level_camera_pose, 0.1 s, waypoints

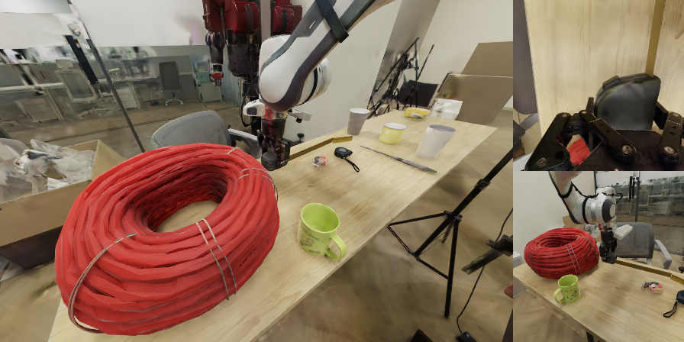R 41 317 502, -2 100 3, 56 4 -83, 75. Camera 408, -2 58 82, 100 4 0
R510579375498600503556504417075

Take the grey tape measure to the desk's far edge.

R498586387497600504560505421034
